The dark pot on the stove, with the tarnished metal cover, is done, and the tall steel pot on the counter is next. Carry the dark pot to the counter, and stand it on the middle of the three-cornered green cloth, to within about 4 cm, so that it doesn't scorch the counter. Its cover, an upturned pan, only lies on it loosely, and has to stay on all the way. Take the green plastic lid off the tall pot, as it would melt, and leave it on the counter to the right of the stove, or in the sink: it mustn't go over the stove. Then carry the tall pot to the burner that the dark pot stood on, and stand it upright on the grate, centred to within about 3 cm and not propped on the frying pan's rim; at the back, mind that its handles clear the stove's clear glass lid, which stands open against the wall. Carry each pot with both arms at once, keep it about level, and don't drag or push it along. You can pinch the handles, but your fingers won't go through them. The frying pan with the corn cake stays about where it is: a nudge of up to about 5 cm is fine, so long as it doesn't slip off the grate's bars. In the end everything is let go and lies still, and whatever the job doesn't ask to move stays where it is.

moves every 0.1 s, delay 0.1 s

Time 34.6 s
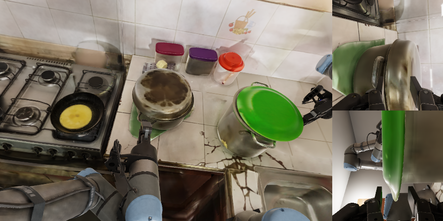C555 R644634345411504455503600501038 L499644333493537593510408538037

R500500500500501500464
R500499499500500500481
R500499499500500500493
R500500499500500500493
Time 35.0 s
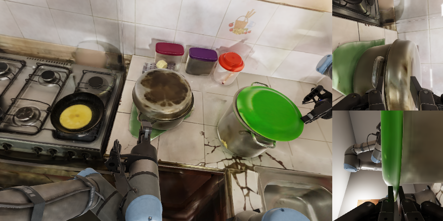C555 R644634345410504456503600501007 L499644333493537593510408538037

R500500500500500500493
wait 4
R500494500
R500488500
R500483500
R500483500
R500483500
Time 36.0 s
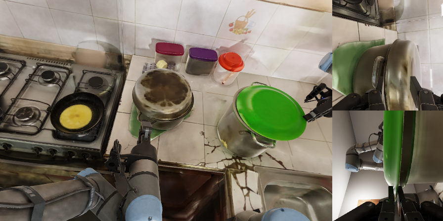C555 R644630345410504456503600501006 L499644333493537593510408538037

R500483500
R500483500
R500482500
R500488500
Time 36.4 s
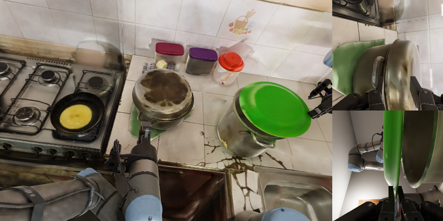C555 R644625345410504456503600501006 L499644333493537593510408538037

R500494500
hold
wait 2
R501500499500498500494
R503499496501494500494
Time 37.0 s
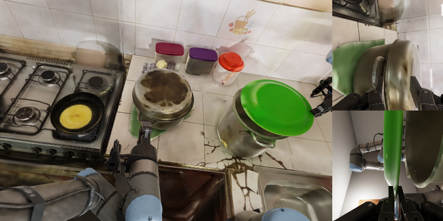C555 R644622345410504456503600501006 L499644333493537593510408538037

R506499492501487500494
R510499489501480499494
R516499488501473498494
R524498489502468498494
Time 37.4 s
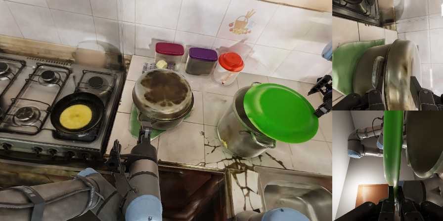C555 R647621341420505441504600503006 L499644333493537593510408538037

R531498493502464498494
R538498499502462498494
R544497508502460497494
R548497518502459497494
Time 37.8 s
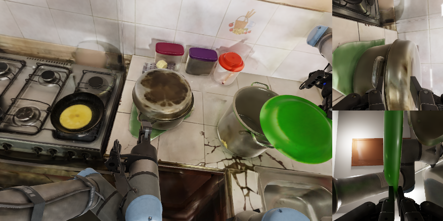C555 R658620339453509412504600508006 L499644333493537593510408538037

R548496528502458496494
R547496537501459496494
R543495545501462496494
R537494549501466497494
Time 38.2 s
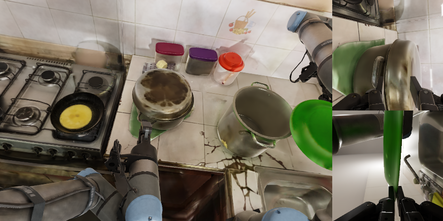C555 R675618350504513401504599513006 L499644333493537593510408538037

R530494549501470497494
R523495545501475497494
R516497536501481498494
R508499524500488499494
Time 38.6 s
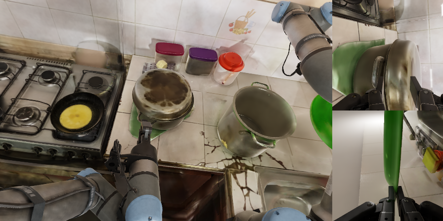C555 R686616367539514409502599516006 L499644333493537593510408538037

R503500510500495500494
R500501503
hold
hold
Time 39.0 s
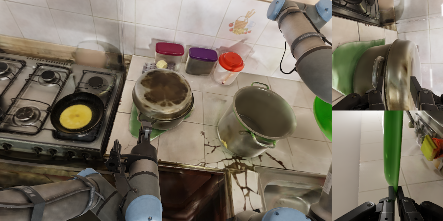C555 R687615371546514412502599517006 L499644333493537593510408538037

hold
R501513504500499500494
R503544513501496500494
R505584523503493499494
R505614527504490499494
R504621523504490499494
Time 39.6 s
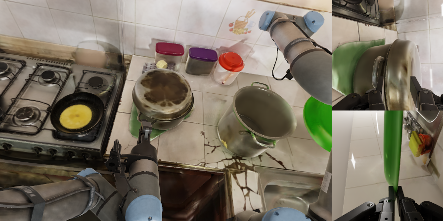C555 R688628375549515414501598518006 L499644333493537593510408538037

R502607515503490500494
R501574508502493500494
R500535503501497500494
R500510501
